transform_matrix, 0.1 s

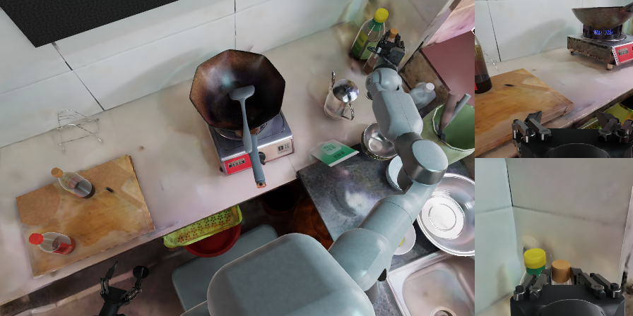R 611 -897 256, 64 -70 -30, -74 -67 -1, 29. L 294 290 115, 71 -59 -37, -64 -77 0, 88. Camera 93 -4 1312, 30 -15 -94, -45 -90 0
right matrix: 0.198 -0.739 0.644 0.611 -0.229 -0.674 -0.702 -0.897 0.953 -0.009 -0.303 0.256; gripper: 0.029
left matrix: 0.286 -0.641 0.712 0.294 -0.241 -0.767 -0.595 0.290 0.928 -0.001 -0.374 0.115; gripper: 0.088

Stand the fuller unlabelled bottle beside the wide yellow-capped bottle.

right matrix: 0.209 -0.735 0.645 0.611 -0.219 -0.678 -0.701 -0.899 0.953 0.005 -0.303 0.252; gripper: 0.000
left matrix: 0.286 -0.642 0.711 0.294 -0.241 -0.767 -0.595 0.290 0.928 -0.001 -0.373 0.115; gripper: 0.089
